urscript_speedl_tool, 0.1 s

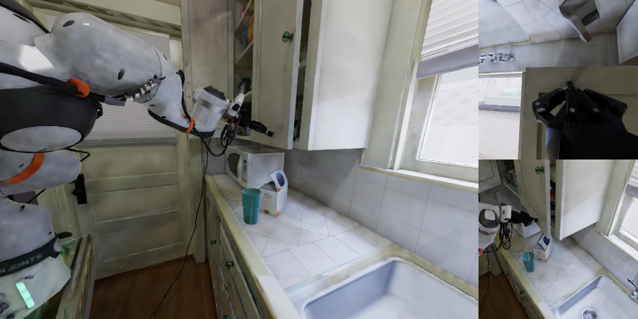R 136 16 679, 89 44 12, -13 0 99, 0. Camera 415, 0 19 98, 100 -1 0

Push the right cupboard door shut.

speedl(in_tool([-0.008, 0.003, 0.011, -0.08, -0.03, 0.02]), a=5)
rq_move(254)
